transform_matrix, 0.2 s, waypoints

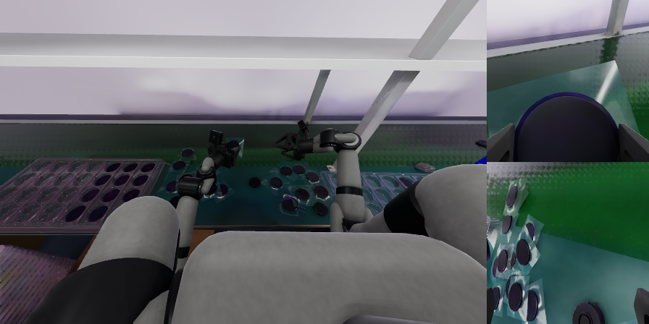R 529 -97 153, 40 78 -48, 26 -60 -76, 84. L 526 105 161, 85 -51 -11, -50 -86 8, 61. Base. Camera 65 60 556, 69 0 -72, 1 -100 1
right matrix: 0.881 0.259 0.396 0.529 -0.176 -0.598 0.782 -0.097 0.439 -0.759 -0.481 0.153; gripper: 0.084
left matrix: 0.141 -0.500 0.854 0.526 0.015 -0.862 -0.507 0.105 0.990 0.084 -0.114 0.161; gripper: 0.061
base: 0.000 0.000 0.000

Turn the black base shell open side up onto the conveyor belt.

right matrix: 0.925 0.241 0.294 0.530 -0.193 -0.370 0.909 -0.069 0.328 -0.897 -0.296 0.166; gripper: 0.086
left matrix: -0.078 -0.599 0.797 0.517 0.135 -0.799 -0.587 0.096 0.988 0.062 0.143 0.185; gripper: 0.055
